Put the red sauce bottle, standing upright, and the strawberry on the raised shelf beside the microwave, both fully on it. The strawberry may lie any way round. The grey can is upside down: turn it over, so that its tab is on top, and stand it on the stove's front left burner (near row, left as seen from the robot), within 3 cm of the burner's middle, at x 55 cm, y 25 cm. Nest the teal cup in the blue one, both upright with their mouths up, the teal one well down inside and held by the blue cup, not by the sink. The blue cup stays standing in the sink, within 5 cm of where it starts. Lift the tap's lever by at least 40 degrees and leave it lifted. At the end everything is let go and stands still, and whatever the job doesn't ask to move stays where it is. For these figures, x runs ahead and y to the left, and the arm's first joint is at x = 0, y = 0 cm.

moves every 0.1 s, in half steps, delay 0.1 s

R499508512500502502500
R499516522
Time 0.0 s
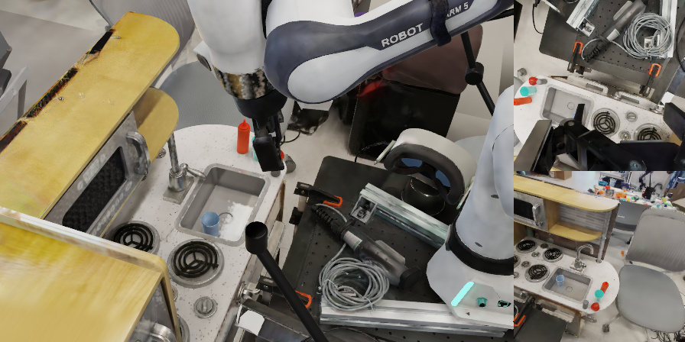C546 R509645402525595520499521402088e609551381

R497540557498508504500
R494558587499514508500
R492582622497518510500
R492598642497522510500
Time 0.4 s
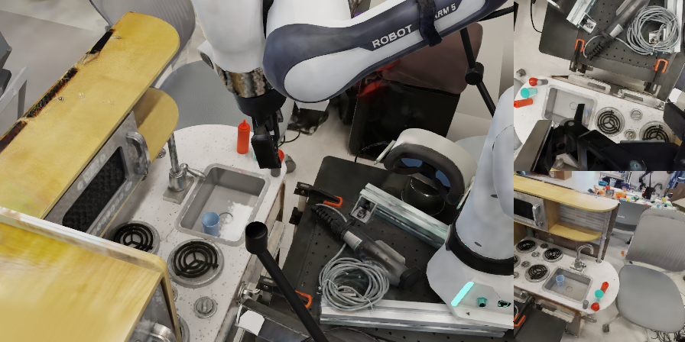C546 R509651409523596518494520402088e608550382

R494608652497522512495
R492612654497522512495
R490612654497522512495
R488610652497522512500
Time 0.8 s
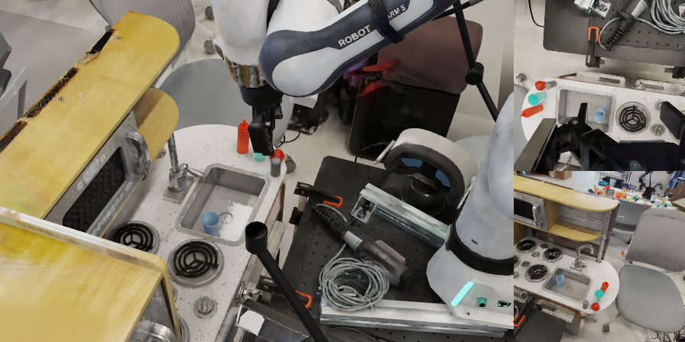C546 R508666431518597514480517404082e599550388

R488610652497520510500
R486610655497520510500
R482608657497520510500
R477608662497522510500
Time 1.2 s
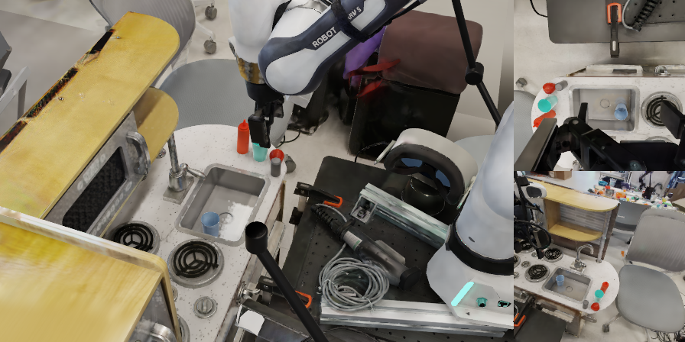C546 R508683453512599510467513407082e586552398

R475610664495522513500
R473612662495522513500
R473614662495522513495
R473616664495522513495
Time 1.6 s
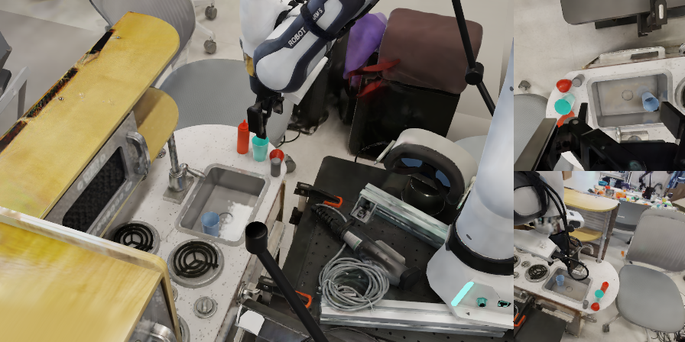C546 R507698475507599507455510411081e572559412

R471616664495522513495
R471618666496522515500
R469608653496520515500
R468600639496518515500
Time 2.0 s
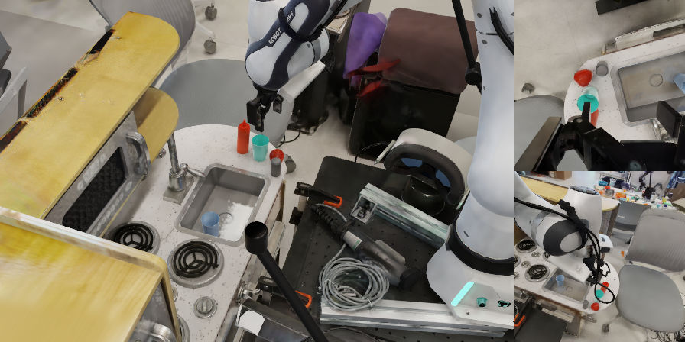C546 R507714498502600505443505418076e562571428

R466576607497514510500
R467556580497510510500
R469530548499506508500
R473512527499502506500
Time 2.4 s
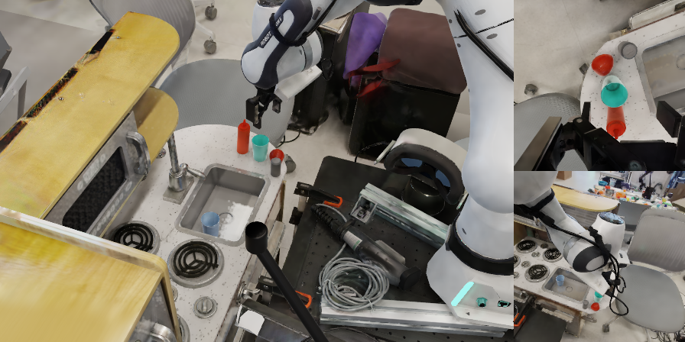C546 R506726513499600504437502422076e558583439

R480502514
R483496508
R487496506
R489498505
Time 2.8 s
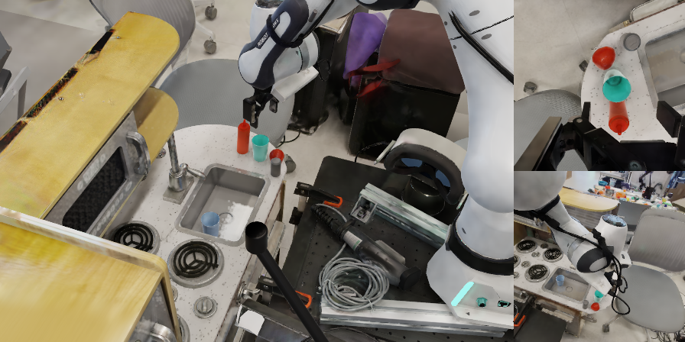C546 R504727515498600504436502423076e557586441

R493498505
R496500502
hold
hold
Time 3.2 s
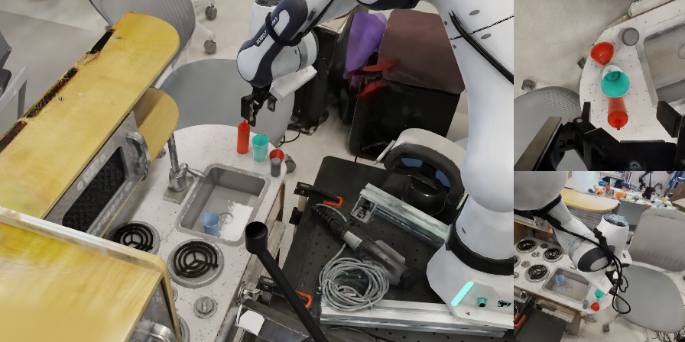C546 R502727516496600504436501423076e557586441

hold
hold
hold
hold
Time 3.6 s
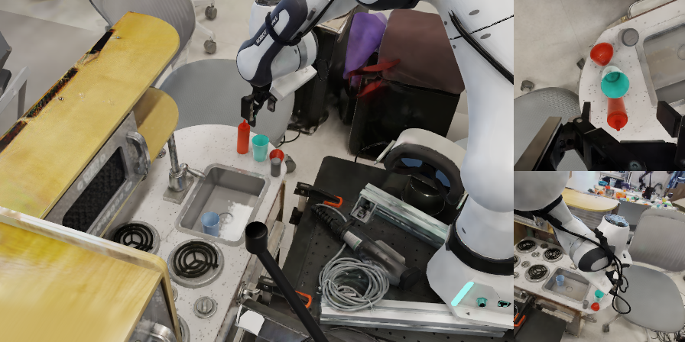C546 R502727515496600503437500423076e557586442

hold
R502510500
R500522500
R500550502
R498576504
R495598507
R491612511
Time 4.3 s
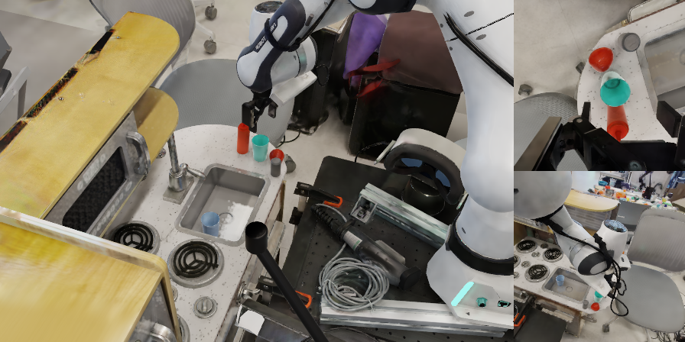C546 R503733514498600502437500423076e556590443

R489604513
R488588516
R488556516
R488530516
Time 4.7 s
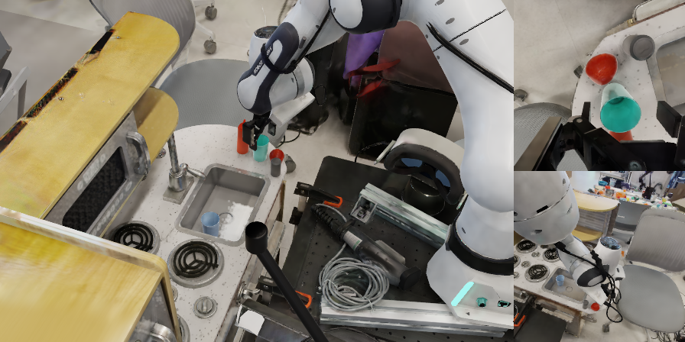C546 R503748514498600501437500423076e553600447

R490510515
R491500513
R493498509
R495500507
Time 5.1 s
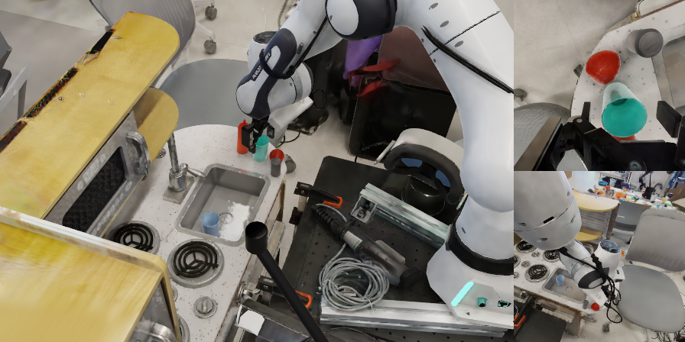C546 R502750515498600502437500423076e552603448

R496500504502500502460
R498502502502500502460
R500502500500500502460
R502502500500500500460
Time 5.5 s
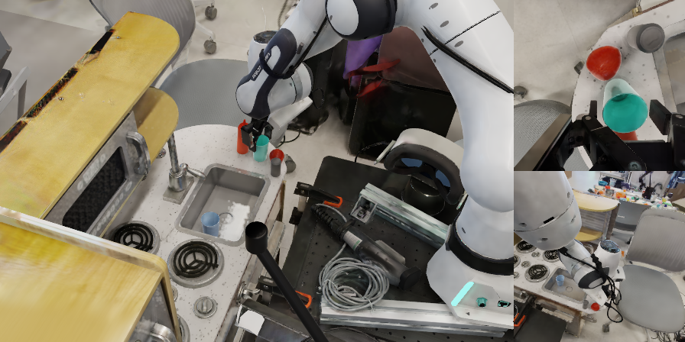C546 R502750516496600503436500423052e552603448

R502502498500500500460
R502500498500500500460
R502500498500500500460
R502500498500500500460
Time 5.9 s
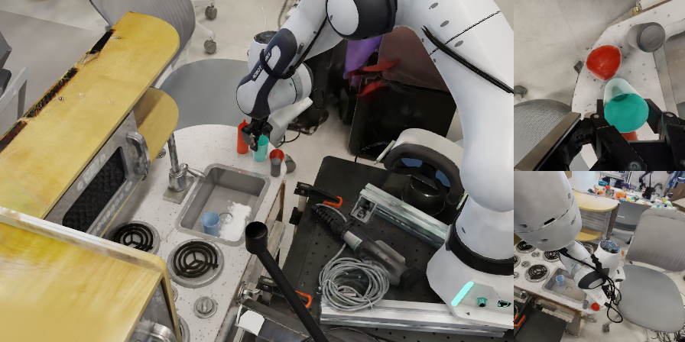C546 R502750516496600503436500423049e552603448

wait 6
R497492492
R495484489
R482466468500502500490
R470450447502504500490
R452438413504512504490
R440432384509520505490
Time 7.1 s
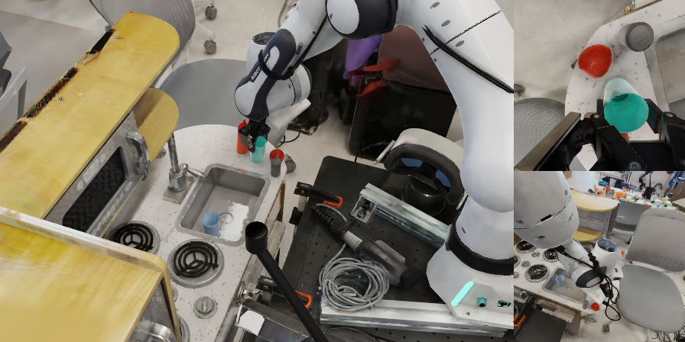C546 R499749513495600504436499423049e551601446

R433444355511528507490
R435460336513534507490
R438474332515538508490
R438480334517540508490
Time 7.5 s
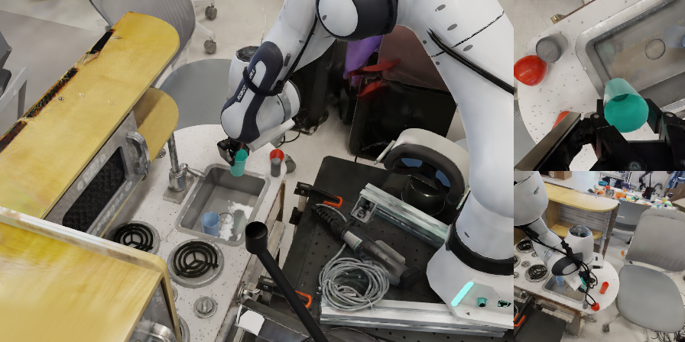C546 R486744492490599509428499431049e544595435

R442488350517538508490
R442492364515536508490
R452498395513528507490
R459506422511522505490
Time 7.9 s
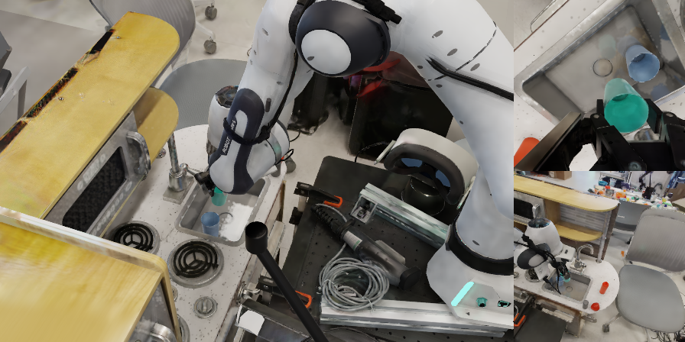C546 R474745465487597518417499445049e532593414

R473510459506514501490
R482510484506510501490
R488504503504508502490
R489500513504506502490
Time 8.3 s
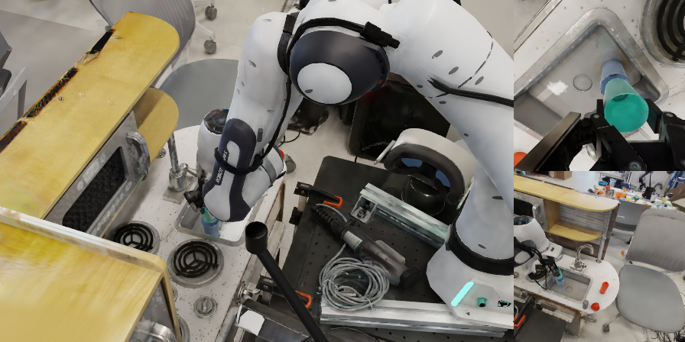C546 R472747457487597521415500448049e529595405

R489496511
R487494510
R487494508
R487494506
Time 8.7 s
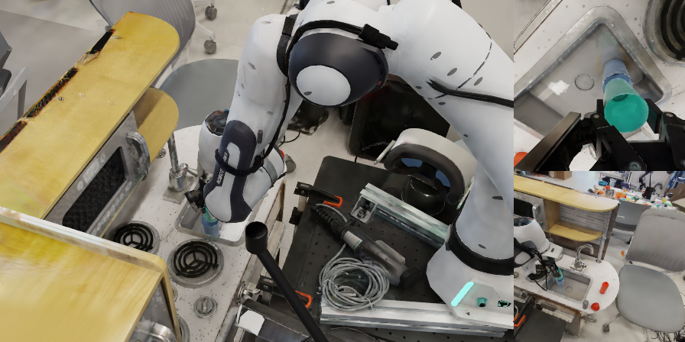C546 R472748458487597521414500448049e528595405

R487496506
R490498501
R494502499
hold
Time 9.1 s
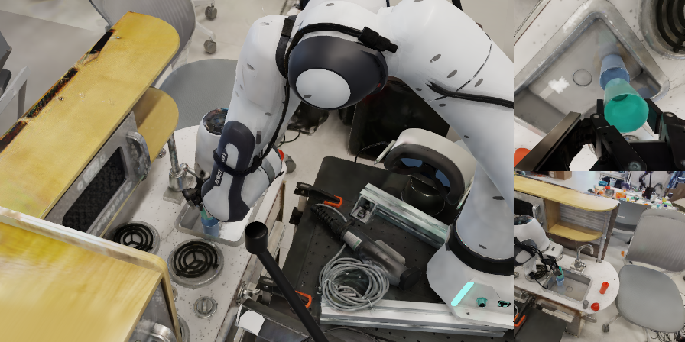C546 R471747459486596523414499450049e528596404

R502504500
R504502502
hold
hold
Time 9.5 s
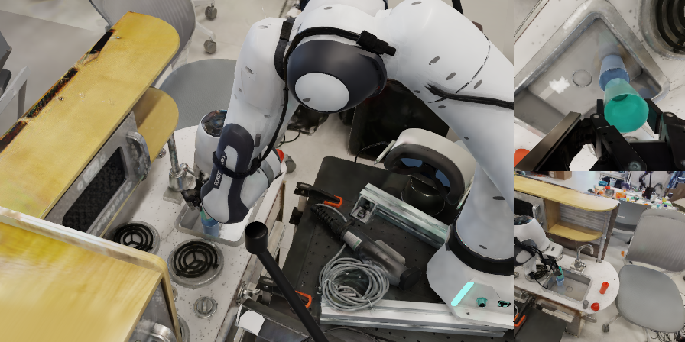C546 R471747459487596523413500450049e528596404

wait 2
R502504498
R504510500
R504512500
R504516500
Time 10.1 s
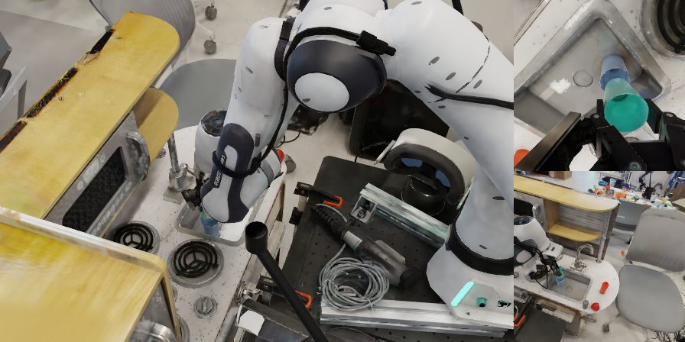C546 R471748459487597523413500450049e528596404

R500520500
R498520500
R496522500496500498490
R494524501492500497490
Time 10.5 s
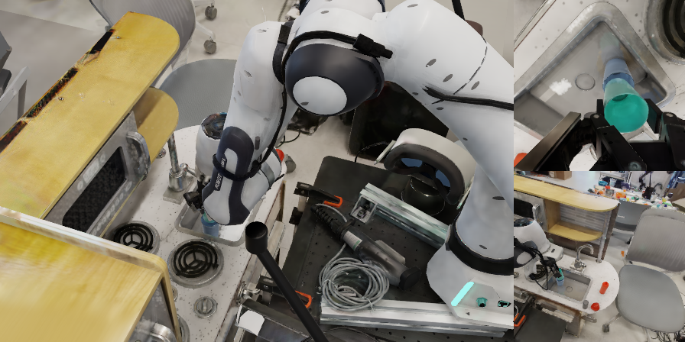C546 R472750459489597522413501450049e527598404

R492522503488500497490
R491522505483500496490
R491522505481498492490
R491520507479496492490
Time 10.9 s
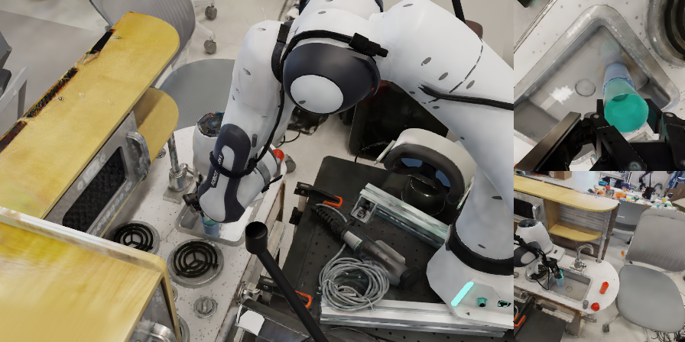C546 R472752459492598518413502451049e527599407

R489520505481496492490
R488522503481496494490
R488524501483496494490
R490526499488494497490
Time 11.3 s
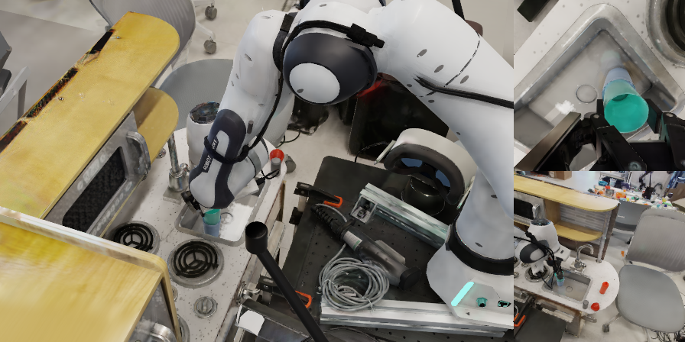C546 R472754460497600509412502452049e528601412

R490526499492494499490
R492526497494494501490
R493526495496496502490
R493526495496496502490
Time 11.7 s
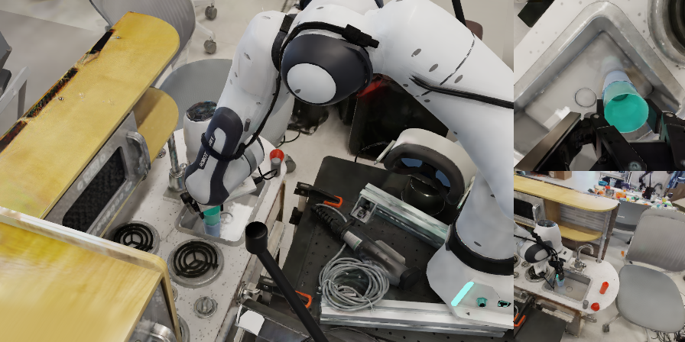C546 R471757461499600506413502451049e528603415

R494524497
R492522499
R492524499
R492522499
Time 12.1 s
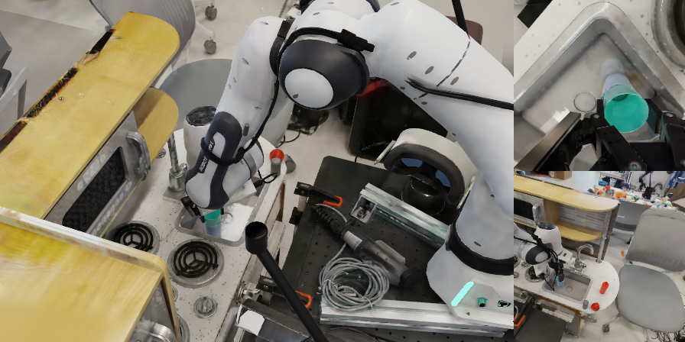C546 R472760460500600505413502451049e527605415

R492524499498496504490
R500500500500500500490
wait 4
R502502500500500500523
R502502500500500500523
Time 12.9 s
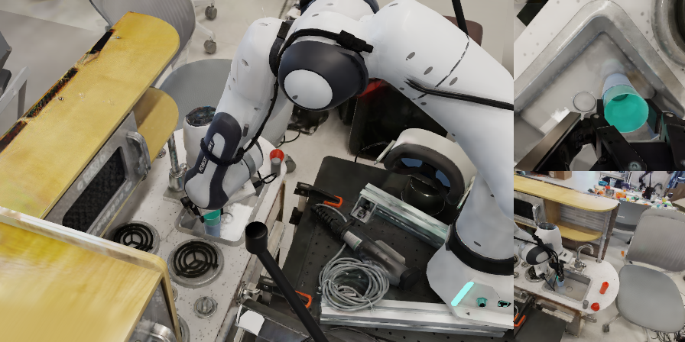C546 R471760460500600505413502451049e527606415

R502502500500500500523
R502500500500500500516
R500490500500500500506
R500480500
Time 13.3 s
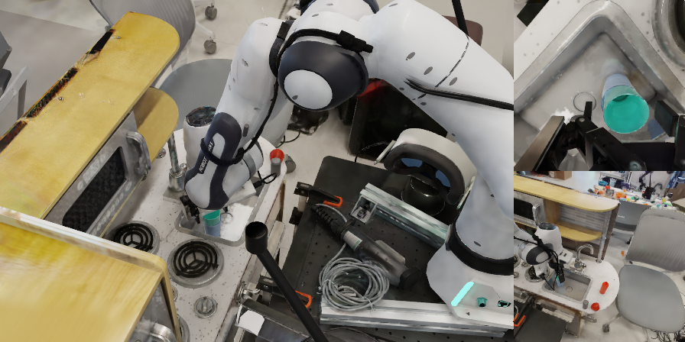C546 R471761460500600505413502451072e527606415

R503456506
R506434513502502502500
R517410538506506503500
R531394559511510507500
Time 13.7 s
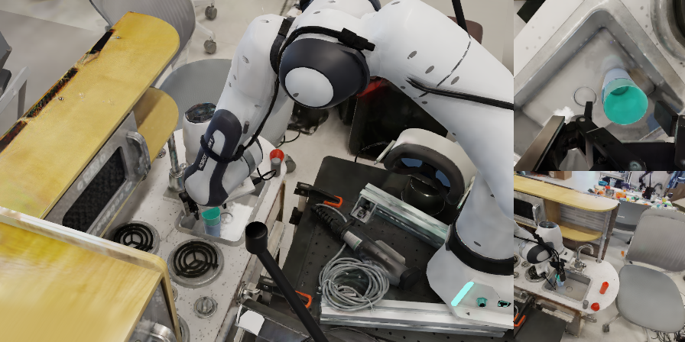C546 R470756464498600507412502452072e528603415

R549394591517514510500
R560400616522516514500
R566412633530518517494
R569424643534520518494
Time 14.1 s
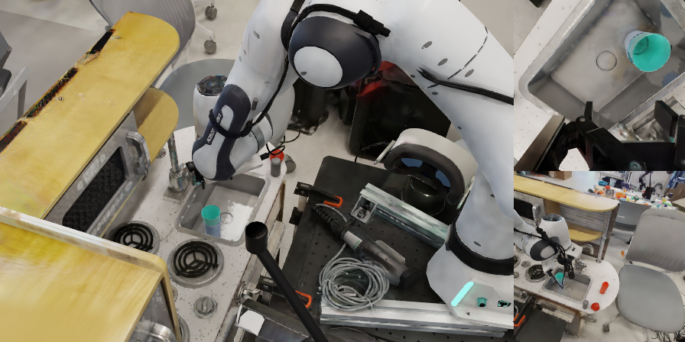C546 R475744479495599516409502458071e531596416

R567432647543520521491
R563436648549520521500
R554444633549516521500
R546454621548516519500
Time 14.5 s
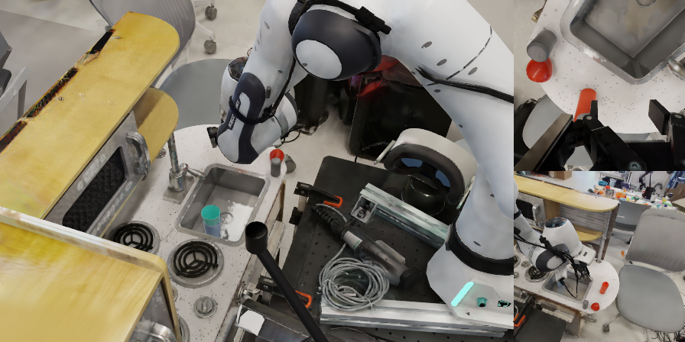C546 R485734503489592538405501468061e533595418

R531470589540512513500
R520480564531508510500
R506488536521504506500
R498490518513502505500
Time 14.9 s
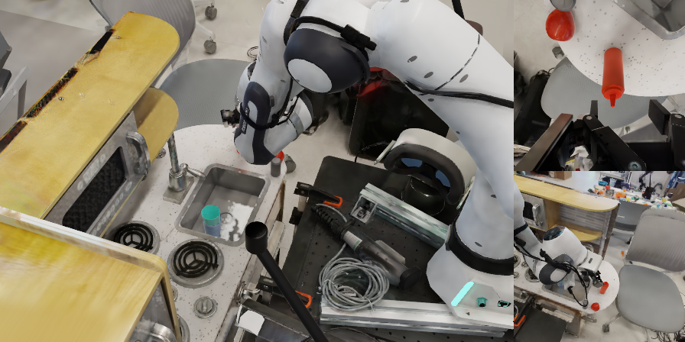C546 R491730517486583554404501474061e531599418

R493490513508502503500
R493490509508502503500
R495490509506502503500
R497492508506502503500
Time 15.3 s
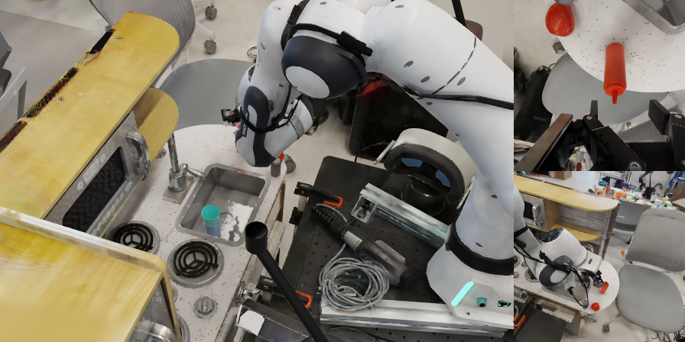C546 R491730518486582556403501474061e530600417

R497496506
R499498506
hold
hold
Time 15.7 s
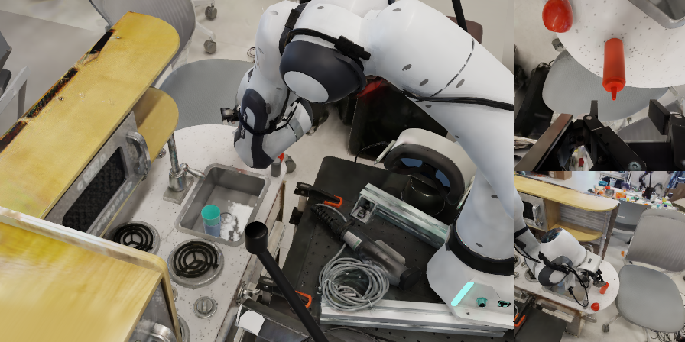C546 R491729518485580558403500475061e529601416

hold
hold
hold
hold
R500508502502498500500
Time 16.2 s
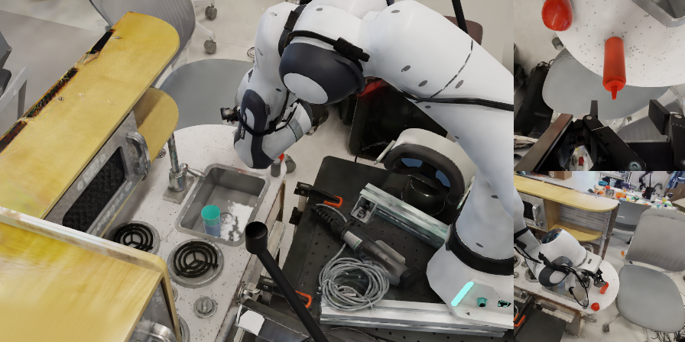C546 R491729519485580558403500475061e529602416

R500518504
R497546512506498501500
R494570521510498503500
R491592529515498504500
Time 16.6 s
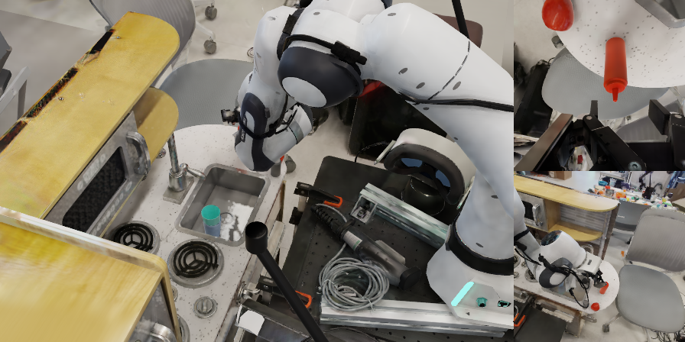C546 R491732520485579560403501474061e527607417

R490608533517500506500
R488602532515500506500
R487588528511500507500
R486558522507502507500
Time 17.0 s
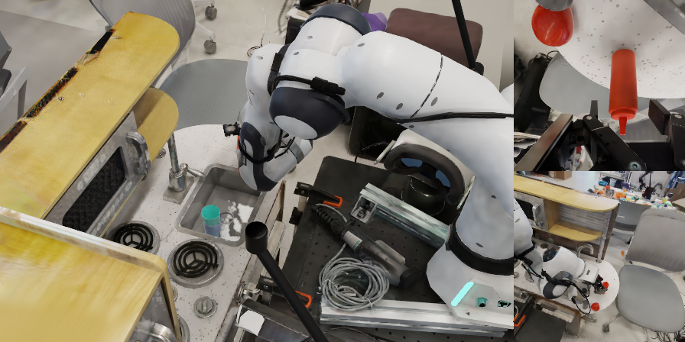C546 R491744523484574565404503473061e524620417

R486530518505502507500
R488510516503502506500
R491502511501504506500
R495500507498504504500
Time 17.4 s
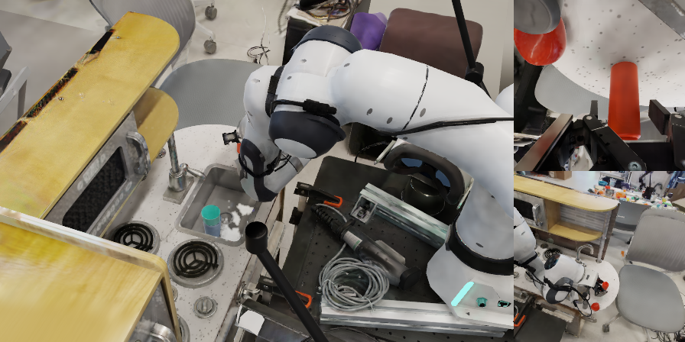C546 R490750525483572567404503472061e523628417

R498502504498504504500
R502504502498504502460
R504504502498502502460
R502504502498502500460
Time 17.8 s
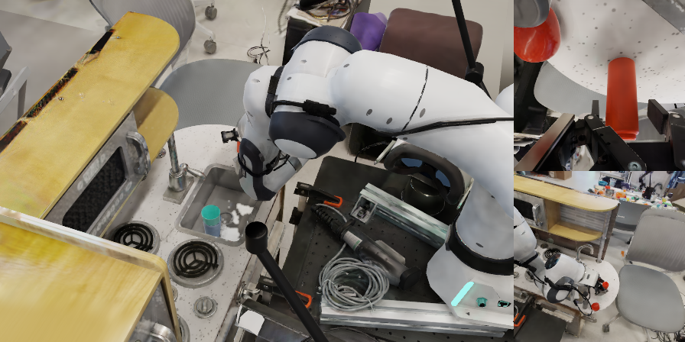C546 R489749525482572567404501473053e523629418

R502504500498500500460
R500502500498500500463
R502504500498500498468
R500504498498500498468
